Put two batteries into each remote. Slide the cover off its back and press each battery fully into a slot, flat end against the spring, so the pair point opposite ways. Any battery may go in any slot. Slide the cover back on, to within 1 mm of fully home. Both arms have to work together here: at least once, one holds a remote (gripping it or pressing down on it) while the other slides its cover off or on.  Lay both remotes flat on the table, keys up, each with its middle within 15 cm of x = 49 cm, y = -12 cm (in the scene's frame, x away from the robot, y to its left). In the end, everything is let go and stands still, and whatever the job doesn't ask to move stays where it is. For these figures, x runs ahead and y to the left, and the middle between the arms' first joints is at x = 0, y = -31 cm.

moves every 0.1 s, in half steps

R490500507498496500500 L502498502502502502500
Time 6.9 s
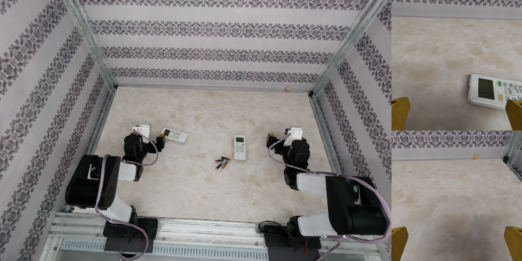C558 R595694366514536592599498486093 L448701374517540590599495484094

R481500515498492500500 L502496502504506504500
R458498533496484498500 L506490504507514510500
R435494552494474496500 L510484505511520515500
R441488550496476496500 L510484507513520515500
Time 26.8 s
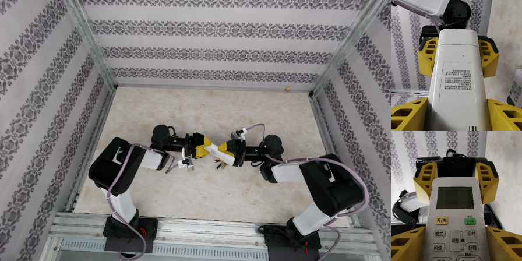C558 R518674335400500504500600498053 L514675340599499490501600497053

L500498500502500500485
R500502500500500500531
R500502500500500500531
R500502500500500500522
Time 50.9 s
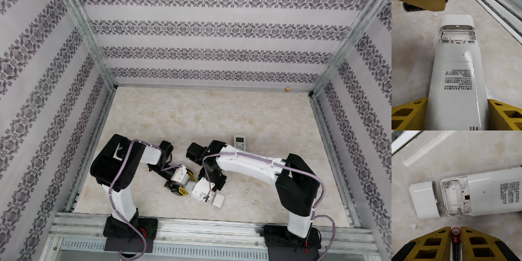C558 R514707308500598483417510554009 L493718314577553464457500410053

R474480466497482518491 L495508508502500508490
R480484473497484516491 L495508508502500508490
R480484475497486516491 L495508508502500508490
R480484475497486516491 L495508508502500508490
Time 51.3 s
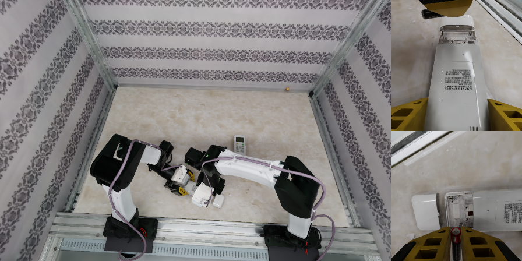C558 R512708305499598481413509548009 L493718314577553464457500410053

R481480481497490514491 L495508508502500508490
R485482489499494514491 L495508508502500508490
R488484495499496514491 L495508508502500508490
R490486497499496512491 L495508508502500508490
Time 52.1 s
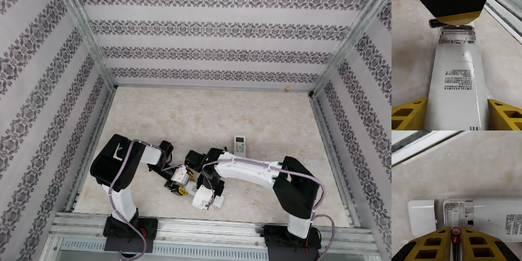C558 R512711304498598481410506544009 L493718314577553464457500410053

R492480497499500508491 L495508508502500508490
R492480497499500508492 L495508508502500508490
R492480497499500508492 L495508508502500508490
R494480496499500508492 L495508508502500508490
R494482498499500508492 L495508508502500508490
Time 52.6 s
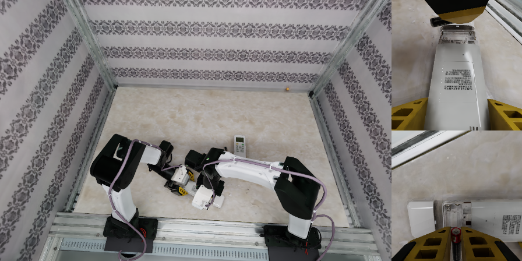C558 R511709304495598480410504544009 L493718314577553464457500410053

R496486498 L495508508502500508490
R500494500 L495508508502500508490
L495508508502500508490
L495508508502500508490
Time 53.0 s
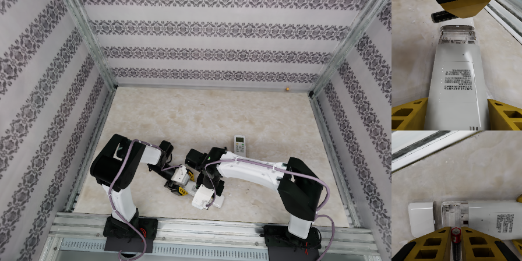C558 R510708303493598480410503543009 L493718314577553464457500410053

L495508508502500508490
L495508508502500508490
L495508508502500508490
L495508508502500508490
L495508508502500508490
L495508508502500508490
R498504496 L495508508502500508490
R498508494 L495508508502500508490
R493514488502498500492 L495508508502500508490
R487520483 L495508508502500508490
R483522479502496504491 L495508508502500508490
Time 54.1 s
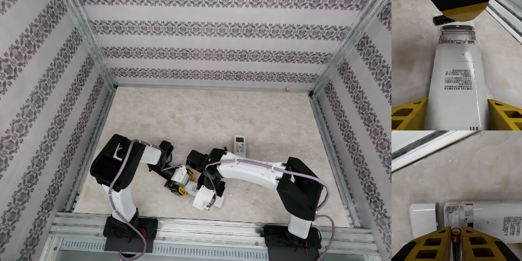C558 R511710302494598479410503543009 L493718314577553464457500410053

R481522477502496504491 L495508508502500508490
R483518481 L494508506502500508490
R483516489 L495508508502500508490
R486518493 L495508508502500508490
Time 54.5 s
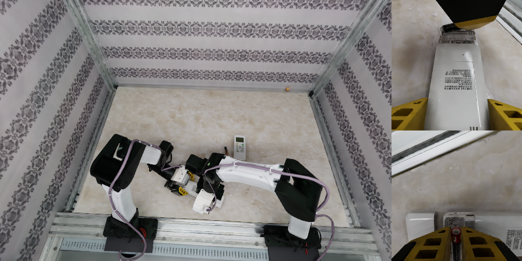C558 R511712301493598480409502541009 L493718314577553464457500410053

R488516493 L495508508502500508490
R490518495 L495508508502500508490
R492520499 L495508508502500508490
R494520498 L495508508502500508490
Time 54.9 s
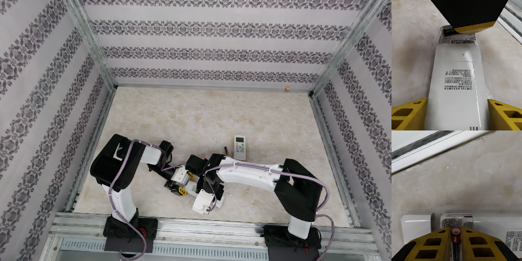C558 R510713301492598481409501541009 L493718314577553464457500410053

R496518498 L495508508502500508490
R496518500 L495508508502500508490
R496518498 L495508508502500508490
R496518496 L495508508502500508490
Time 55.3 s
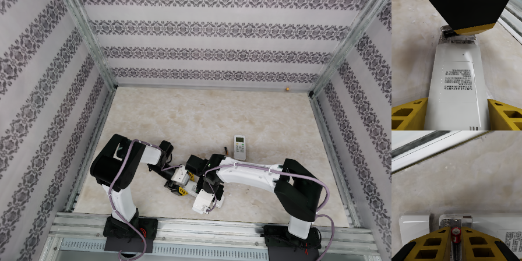C558 R510714301491598481409500541009 L493718314577553464457500410053

R498518496 L495508508502500508490
R498518496 L495508508502500508490
R498516496 L495508508502500508490
R498516496 L495508508502500508490
R500514496 L495508508502500508490
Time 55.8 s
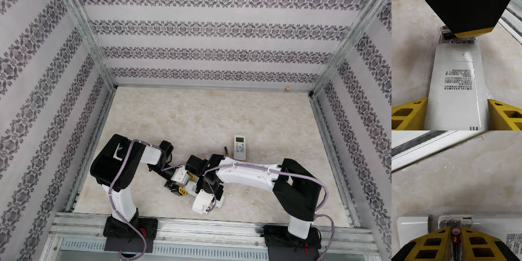C558 R510714301492598481409500542009 L493718314577553464457500410053

R500510498 L495508508502500508490
R500508500 L495508508502500508490
R500508502 L495508508502500508490
R500502504 L495508508502500508490
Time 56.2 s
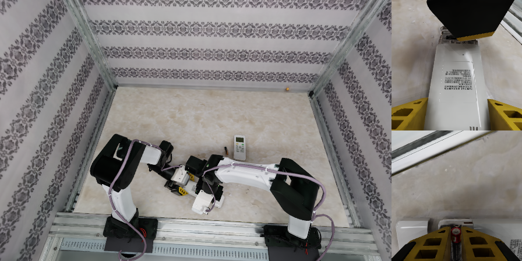C558 R510716300492597479409502542009 L493718314577553464457500410053

R500500504 L495508508502500508490
R500500504 L495508508502500508490
R500500504 L495508508502500508490
R500500504 L495508508502500508490
L495508508502500508490
R500500504502498500514 L495508508502500508490
R500500502502498500513 L495508508502500508490
R500500502502498500511 L495508508502500508490
R496498500 L495508508502500508490
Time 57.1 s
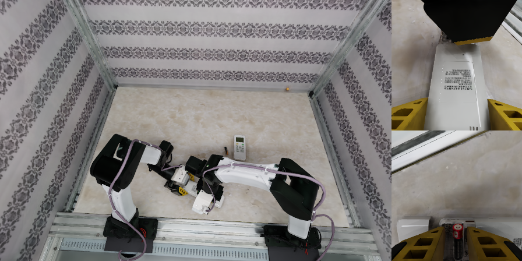C558 R510716301493598480409502542020 L493718314577553464457500410053

R496498500 L495508508502500508490
R496498500 L495508508502500508490
R496494500 L495508508502500508490
R496490500 L495508508502500508490
R496486500510500497500 L495508508502500508490
R494480500520500493500 L495508508502500508490
R494478500531502488500 L495508508502500508490
R494476500537504486500 L495508508502500508490
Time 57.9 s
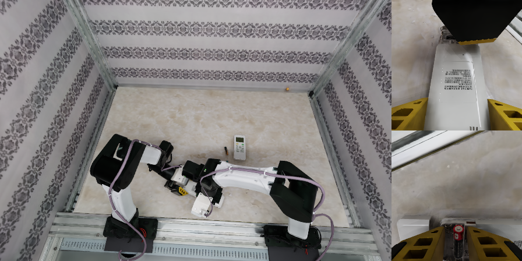C558 R510716300500599490409504540021 L493718314577553464457500410053

R494474502541506485500 L495508508502500508490
R494472504545508485500 L495508508502498508490
R497470510547510483500 L495508508502498508490
R501470514549510481500 L495508508502498508490
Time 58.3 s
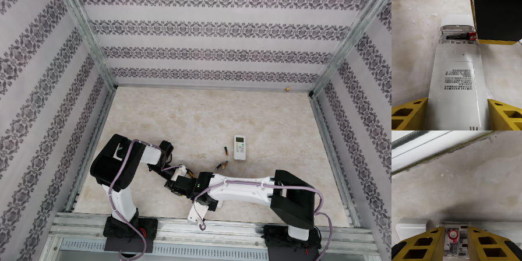C558 R507715299506599511408501540021 L493718314577553464457500410053

R509474513541510481500 L495508508502500508490
R521482511531510480500 L495508508502500508490
R529486510519510481500 L495508508502500508490
R527486508511508485500 L495508508502498508490
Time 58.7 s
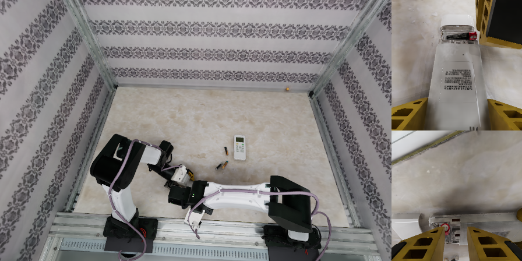C558 R506714301510596526409499542021 L493718314577553464457500410053

R522486505505506490500 L495508508502498508490
R522488501503504490500 L495508508502500508490
R522488499501504490500 L495508508502500508490
R520488497499504490500 L495508508502500508490
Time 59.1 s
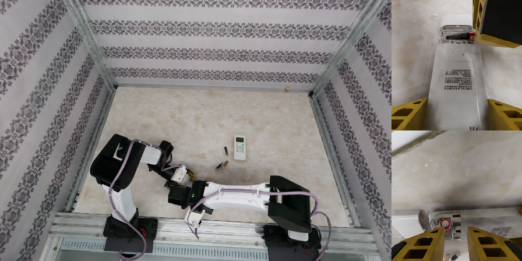C558 R507713301512595527410499544021 L493718314577553464457500410053

R518490497499502492500 L495508508502498508490
R514492497500500494500 L495508508502498508490
R512496497 L495508508502498508490
R506496498 L495508508502500508490
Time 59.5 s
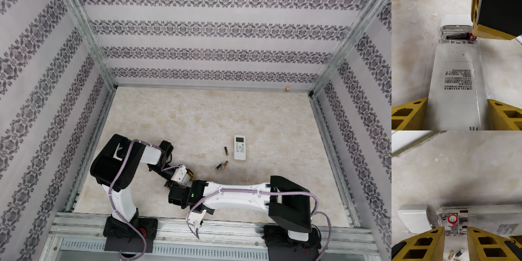C558 R509712301515595527410502544021 L493718314577553464457500410053

L495508508502500508490
L495508508502500508490
L495508508502498508490
L495508508502498508490
L495508508502498508490
L495508508502500508490
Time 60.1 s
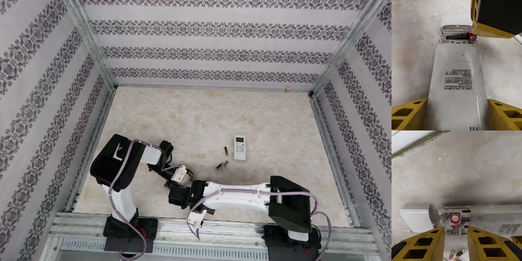C558 R509712301516595527410503544021 L493718314577553464457500410053

R498498500500500502486 L495508508502500508490
R498498500500500502486 L495508508502500508490
R498498500500500502493 L495508508502498508490
L495508508502498508490
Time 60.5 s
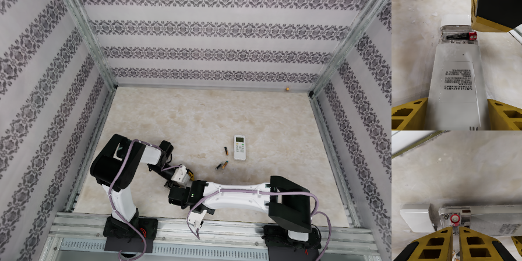C558 R509712301516595527410503544005 L493718314577553464457500410053

L494508506502500508490
L494508506502500508490
R498500500 L495508508502500508490
R500502500 L495508508502498508490
R500508502 L495508508502498508490
R502512502 L495508508502500508490
R504516504 L495508508502500508490
R504518506 L495508508502500508490
R503518510 L495508508502498508490
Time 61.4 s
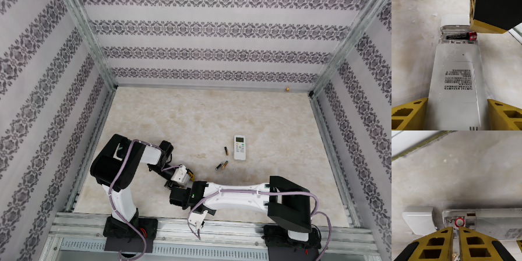C558 R511714301517595527410504544005 L493718314577553464457500410053

R501516514 L495508508502498508490
R501516518 L495508508502500508490
R503516520 L495508508502500508490
R503518522 L495508508502500508490
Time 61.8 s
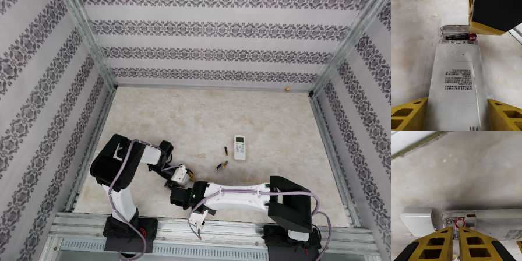C558 R511714301516595527410503544005 L493718314577553464457500410053

R506518526 L495508508502498508490
R508518526 L495508508502498508490
R510518525 L495508508502500508490
R509520519 L495508508502500508490
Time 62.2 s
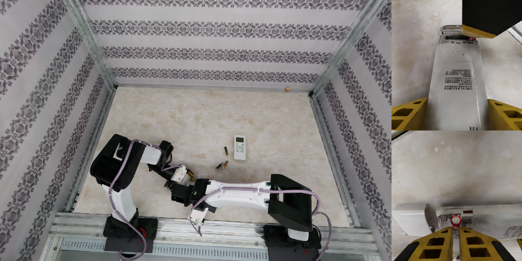C558 R511715303515595528410501544005 L493718314577553464457500410053

R509522513 L495508508502500508490
R511524511498500498495 L495508508502498508490
R511526511498502498495 L495508508502498508490
R510528507 L495508508502498508490
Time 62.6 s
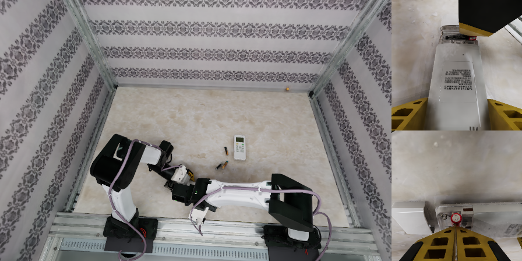C558 R511714304515595528410501544000 L493718314577553464457500410053

R508526507 L495508508502500508490
R508526507 L495508508502500508490
R508526507 L495508508502500508490
R508526505 L495508508502498508490
R506524506 L495508508502498508490
R506524504 L495508508502498508490
R506524504 L495508508502500508490
